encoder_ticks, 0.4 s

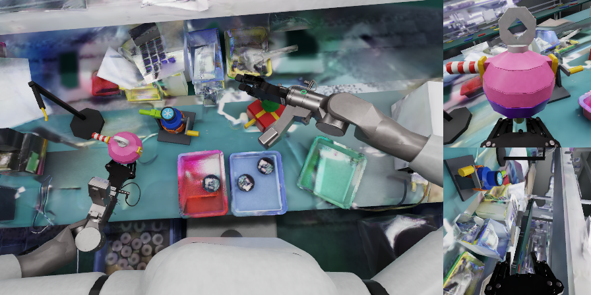R joints 89 58 -109 -106 -17 -9 -4, 486 -29 265, 49 83 -27, 7 27 96, 36. L joints -57 95 131 -122 -29 -39 46, 316 327 126, 95 -24 -21, -28 -93 -23, 20. Camera 138 3 855, 27 4 -96, 1 -100 -4
3060,2709,803,839,1849,1942,1997,36,1403,3129,3544,665,1723,1610,2573,20

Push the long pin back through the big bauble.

3060,2709,803,839,1849,1942,1997,36,1411,3124,3563,677,1718,1568,2635,0
